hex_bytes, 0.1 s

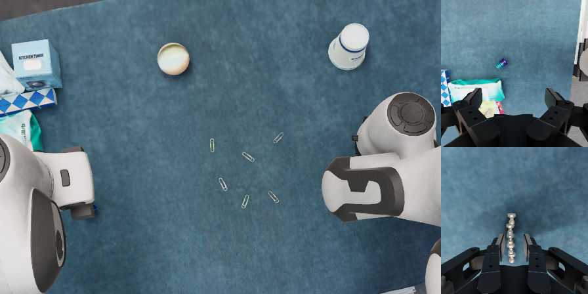R 276 1215 254, 0 100 0, -5 0 -100, 27. L -248 947 122, -1 100 -1, 21 -1 -98, 85. Camera 1248, 0 97 22, 100 0 0

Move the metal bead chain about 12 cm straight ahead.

800800800800800800AED800800800800800800001
